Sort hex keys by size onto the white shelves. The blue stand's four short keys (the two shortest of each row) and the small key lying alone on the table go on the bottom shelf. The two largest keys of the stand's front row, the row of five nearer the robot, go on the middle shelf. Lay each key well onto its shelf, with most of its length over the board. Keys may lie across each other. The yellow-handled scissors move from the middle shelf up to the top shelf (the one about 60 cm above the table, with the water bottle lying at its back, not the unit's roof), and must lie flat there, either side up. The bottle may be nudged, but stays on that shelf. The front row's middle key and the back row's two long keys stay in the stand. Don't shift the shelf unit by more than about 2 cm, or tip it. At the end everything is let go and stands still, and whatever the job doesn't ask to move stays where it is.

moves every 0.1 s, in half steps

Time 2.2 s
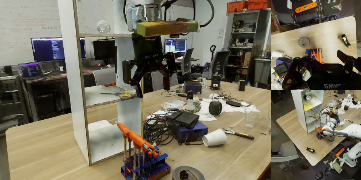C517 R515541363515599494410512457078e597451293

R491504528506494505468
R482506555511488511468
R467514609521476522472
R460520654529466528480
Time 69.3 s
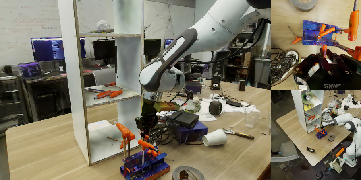C517 R512610424484598488426480436014e585479357

R518402471
R519404469
R519408469
R520396468
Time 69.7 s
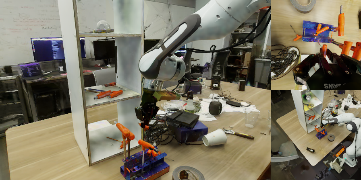C517 R511597425483598489426480436014e587473351

R520384468
R522390469
R524398470
R522430472494498498490
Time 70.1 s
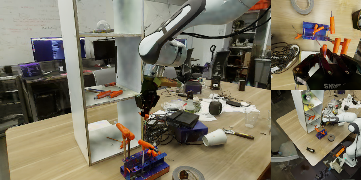C517 R512583424484598489425481437014e588468345

R521458470494498498490
R517478472493498499490
R515488474494500501490
R515488474494500501490
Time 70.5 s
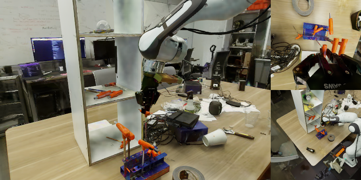C517 R512581424484598489425481436014e588467344

R514488476494500501490
R515488478
R514490483
R510494487
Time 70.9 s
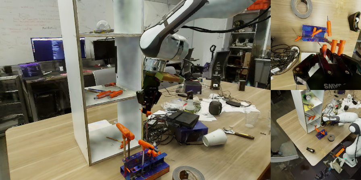C517 R513580422484598487425479437014e589466342

R506496492
R504500495
hold
hold
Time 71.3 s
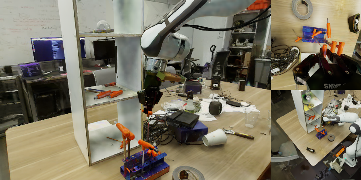C517 R514579420485598487425480437014e589465341

R496502505
R496502505
R496502505
R496502505
R496502505
R496502505
R496502505
R496502505
R496502505
R496502505
R496502505
R496502505
R498502503
R498502503
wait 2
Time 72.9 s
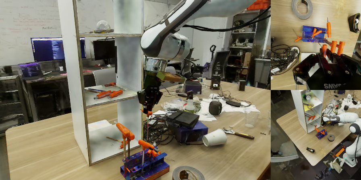C517 R514580421484598487425479437014e589465341

hold
hold
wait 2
R497496500514492496490
R493492502526486493490
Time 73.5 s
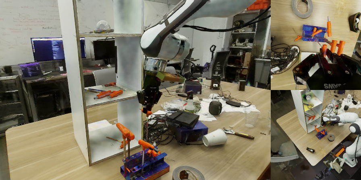C517 R514579422484598488426479436014e589465342

R488484503554472484490
R485476496575462475490
R487472494586458471490
R491472493591458472490
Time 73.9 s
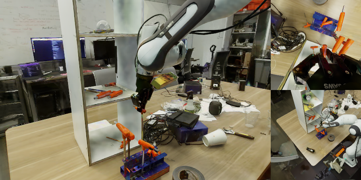C517 R508579426491598516438507422014e586463336

R498486506580464479490
R507496508556474488490
R505508519547476492490
R505506519537482496490
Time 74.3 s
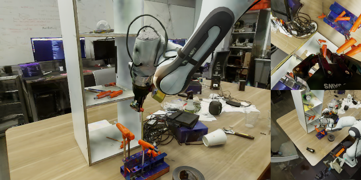C517 R505578428493586550456543421014e583461332

R492526537536478500490
R489530530524482501490
R478546547525480504490
R478542544519484505490
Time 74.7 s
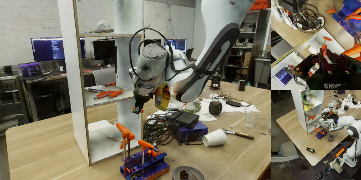C517 R505581432489579560464554423014e581463335

R466558565522480507490
R470554558515484507490
R463568573518480509490
R467560561514482508490
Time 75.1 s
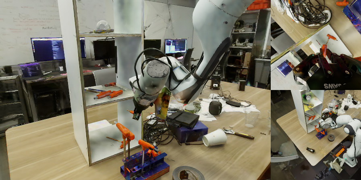C517 R502590441480571567471562427014e577471346

R461578579517478511490
R456596595519474512490
R451610607517474514490
R449620613516478515490
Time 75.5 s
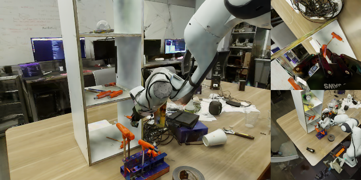C517 R497603453469564571480568430014e575485358

R448622604511486511490
R447620596507490511490
R446614585504496508490
R445606579502496507490
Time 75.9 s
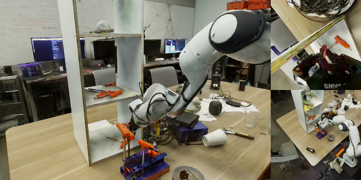C517 R493619464464560571480569431014e576504369

R453598563496496499490
R461590546488494496490
R469568529486494492490
R472548519486494492490
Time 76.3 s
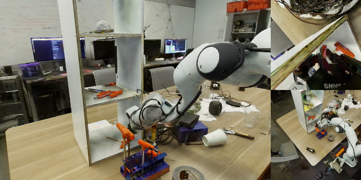C517 R489633472466565568480565427015e570522372

R477530507492492494490
R482522501495492496490
R490518497498494499523
R497514498498496499523
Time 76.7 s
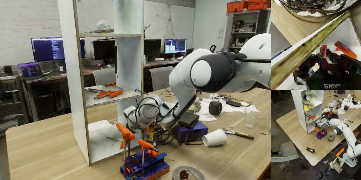C517 R487635473466567566482564425015e566527371

R498512496498496499523
R498506499498496499515
R497500500501496498507
R496498502
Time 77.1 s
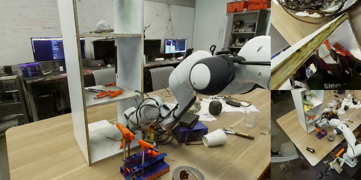C517 R487636472465568565483563424038e566529371

hold
hold
hold
hold
hold
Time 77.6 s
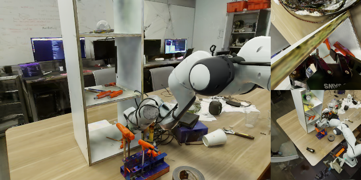C517 R486636472465567565484564425037e566529371

hold
hold
hold
hold
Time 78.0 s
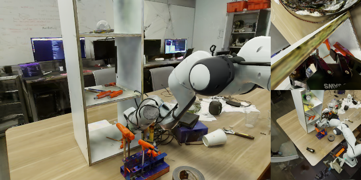C517 R486636472465567565485564425037e566529371

hold
R506484492500502503500
R511470483505502504500
R523432465508504506500
R536396447509504507500
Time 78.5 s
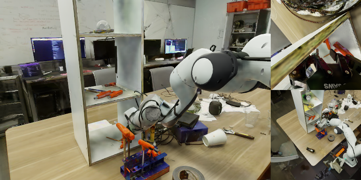C517 R487634471463565567484566427037e568524371

R549366422509506507500
R561350403507508508500
R569358389497520508500
R576372381487532510500
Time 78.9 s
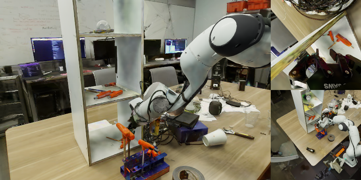C517 R492616464462562569476565428037e577504369

R581400381472554516494
R582422384460572522494
R586440387450586524500
R591452394446592524500
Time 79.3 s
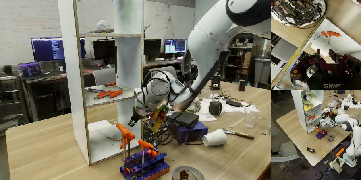C517 R498605452472570565448546428031e580487362

R592460399445590521500
R579470419460566512500
R580472415457568512500
R583474410450574514500
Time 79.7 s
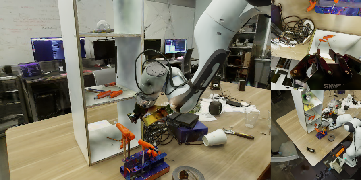C517 R505600442486584553415517451031e583476353

R586472400441584520500
R583478392434586516500
R578484385430586514500
R570498382425582507500
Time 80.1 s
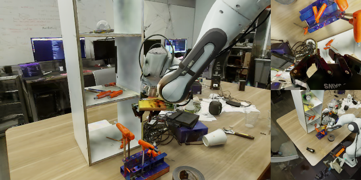C517 R513596435492594532401495488031e589470349

R558508381421580507500
R548520385419574505500
R537526392419572505500
R518548412438550505500
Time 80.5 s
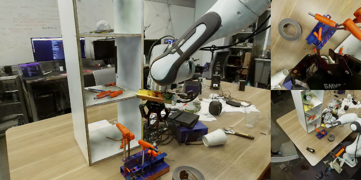C517 R521597422494600499405494532031e593469347

R500568429456532504500
R489560443472516503500
R489542453480508502500
R490518467487504500500
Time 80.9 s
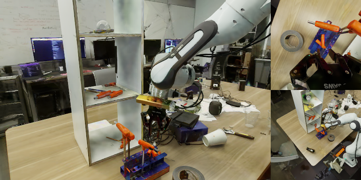C517 R522606416491598485410498544031e595474353

R493504474490502500500
R494500475493502499500
R495500473491500498500
R497500472491500498500
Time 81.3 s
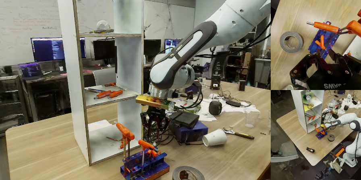C517 R521606415490598483411499545031e595474353

R499500476494500498500
R501500486
R503498492
R505498494
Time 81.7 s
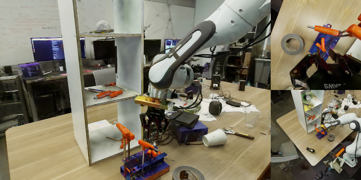C517 R521606413491598481411500545031e595474353

R505498497
R504498498
R504498498
R503496500
R503496500
R503496500
R503496500
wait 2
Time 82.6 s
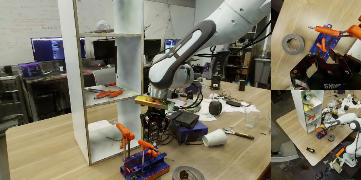C517 R521606413491598481411500545031e595474353

hold
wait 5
R497512500
R496522499499498502500
R490544497499496502500
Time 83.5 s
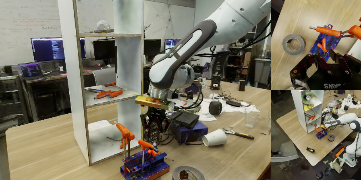C517 R521606412491598481411501545031e595473353

R484564498502494501500
R482576501502492501500
R482582504503492500500
R487570507503494500500
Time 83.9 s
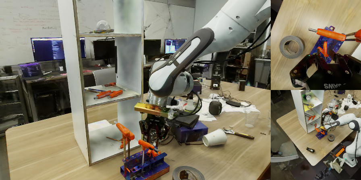C517 R520612410491597480410501543031e594476356

R489554511
R492538517
R494526521
R493520522
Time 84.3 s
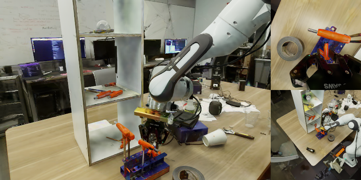C517 R519617409490597479410500543031e593479358

R493518522
R494520521
R493518515
R494514511501498498468
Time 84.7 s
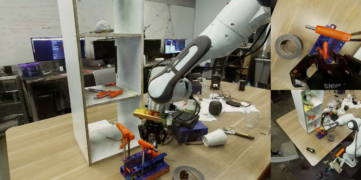C517 R519618410491598481409500542031e592480359

R495508506500500500468
R499502504500500500471
R502498501500500500480
R503500500500500500486
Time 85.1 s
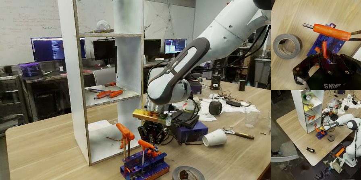C517 R518619411491598481409500542014e592481359

R503500500500500500486
R503500500500500500486
R503500500
R501500498
R501500498
R501500498
R505492494
R509486489
R514470483498500499490
R520454478
R521436476
R521422473
R518416474
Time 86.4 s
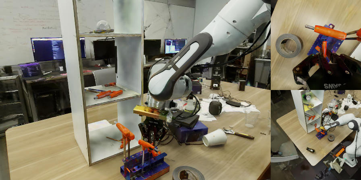C517 R519615412491598482409499542014e593479358

R517414472
R517414472494498498490
R514416473494496498490
R514418473494496498490
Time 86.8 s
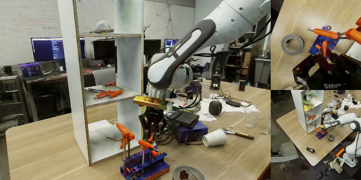C517 R519605412491598482410500544014e594473352

R514420473496496499490
R514412473496496499490
R514402473494496501490
R512404471494494501490
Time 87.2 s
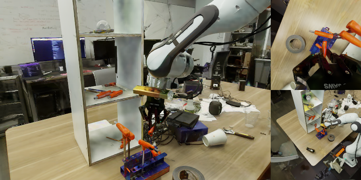C517 R520593412492598482410500544014e594468346

R511408473496494499490
R510434475496494499490
R507458475494496501490
R504476475493496502490
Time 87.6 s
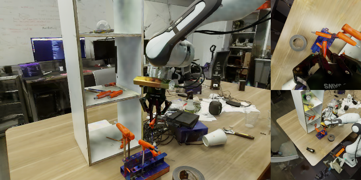C517 R520585411493598483410501543014e594464341

R503484477493496502490
R503486477493496502490
R503486477493496502490
R504486482496496502490
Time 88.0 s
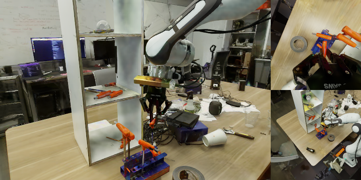C517 R520585410492598480410501543014e594464340

R504490488
R505494491
R503498492
R502502497
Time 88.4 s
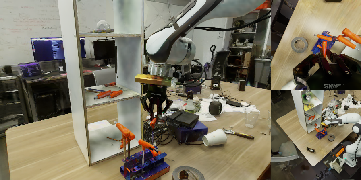C517 R521583408492598480409501542014e594463339

hold
hold
hold
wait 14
R481506521504506511490
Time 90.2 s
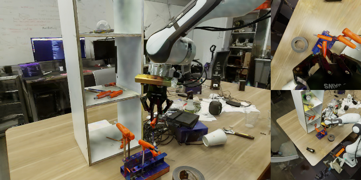C517 R521583409492598480409501542014e595463339

R463508540510514523490
R432518574518526545490
R410526597524534560490
R403546610526536567490
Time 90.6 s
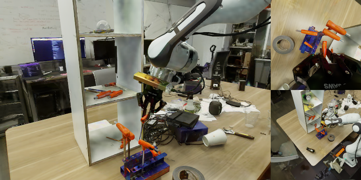C517 R511585421469595495418476552014e596466344

R402560611525534565490
R409586606521528560490
R411604603518524555490
R414618606516520551490
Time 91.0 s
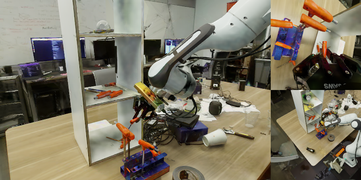C517 R501597436446583514436448557014e601481359

R414626613514520550490
R406624612514516544490
R402620608512514540490
R397602592511510529490
